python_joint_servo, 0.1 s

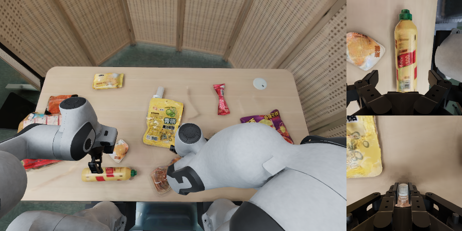R joints 23 2 8 -171 -2 172 1, 263 -93 33, -1 -1 -100, -23 -97 1, 16. L joints -11 -20 11 -169 5 127 41, 225 245 116, -37 1 -93, -93 1 37, 85. Camera 107 -33 903, 37 -2 -93, -2 -100 1
right.servo_j([0.403, 0.031, 0.132, -2.986, -0.034, 3.007, 0.012])
right.gripper.move(0.016)
left.servo_j([-0.184, -0.357, 0.191, -2.953, 0.084, 2.219, 0.714])
left.gripper.move(0.085)

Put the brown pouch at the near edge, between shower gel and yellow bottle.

right.servo_j([0.406, 0.044, 0.120, -2.985, -0.061, 3.026, 0.038])
right.gripper.move(0.036)
